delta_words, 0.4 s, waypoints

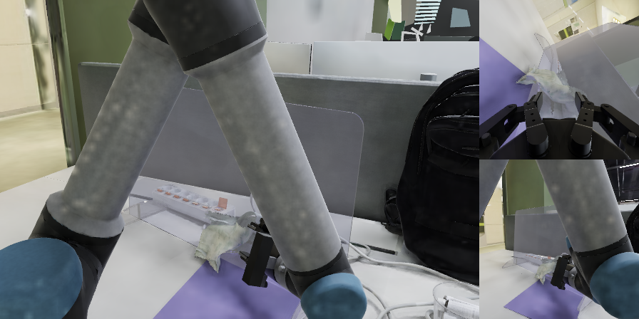R 23 450 815, -45 15 88, 29 -91 30, 53. Camera 555, 0 31 95, 100 0 0

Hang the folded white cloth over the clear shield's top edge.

R right 4 up 3 away 11 tipaway 4 ccw 2 tipright 10
